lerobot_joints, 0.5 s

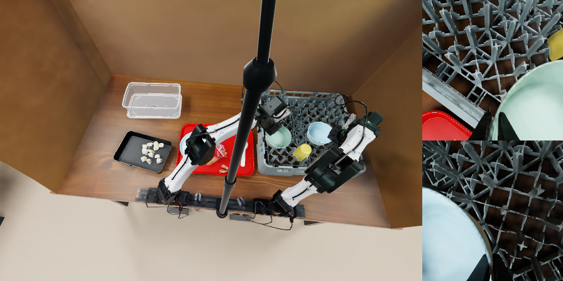R joints -44 99 85 -56 -14 -12, 316 -494 191, 42 -5 -90, -46 -87 -16, 4. L joints -52 128 124 -50 2 1, 343 -214 202, 33 -49 -81, -80 -60 4, 7. Camera -178 43 992, 47 3 -88, 9 -100 1
{"right_j1.pos": -44.2, "right_j2.pos": 98.7, "right_j3.pos": 85.5, "right_j4.pos": -55.6, "right_j5.pos": -14.0, "right_j6.pos": -11.9, "right_grip.pos": 5, "left_j1.pos": -51.8, "left_j2.pos": 128.4, "left_j3.pos": 124.3, "left_j4.pos": -50.1, "left_j5.pos": 1.8, "left_j6.pos": 0.6, "left_grip.pos": 7}

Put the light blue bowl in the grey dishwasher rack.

{"right_j1.pos": -54.4, "right_j2.pos": 110.0, "right_j3.pos": 94.0, "right_j4.pos": -53.2, "right_j5.pos": -15.5, "right_j6.pos": -12.6, "right_grip.pos": 0, "left_j1.pos": -54.3, "left_j2.pos": 133.4, "left_j3.pos": 123.5, "left_j4.pos": -43.2, "left_j5.pos": 8.7, "left_j6.pos": -3.3, "left_grip.pos": 0}
